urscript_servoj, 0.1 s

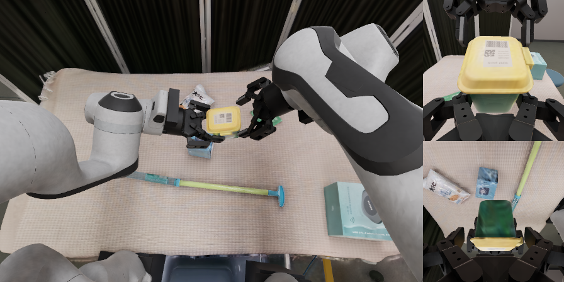R joints 5 -13 3 -136 43 117 24, 437 -52 305, -7 60 -80, -99 -12 -1, 85. L joints -28 -4 21 -148 -88 114 95, 429 0 250, 11 -94 -32, -99 -13 3, 56. Camera 146 -15 848, 37 5 -93, 13 -99 0
servoj([0.0936, -0.2310, 0.0530, -2.3786, 0.7579, 2.0359, 0.4199]) # right
rq_move(1) # right
servoj([-0.4842, -0.0755, 0.3662, -2.5869, -1.5442, 1.9873, 1.6641]) # left
rq_move(86) # left

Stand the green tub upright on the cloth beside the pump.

servoj([0.0968, -0.1549, -0.0578, -2.4019, 1.0452, 1.8705, 0.1655]) # right
rq_move(0) # right
servoj([-0.4571, 0.0210, 0.4005, -2.5899, -1.6370, 1.8037, 1.8157]) # left
rq_move(206) # left
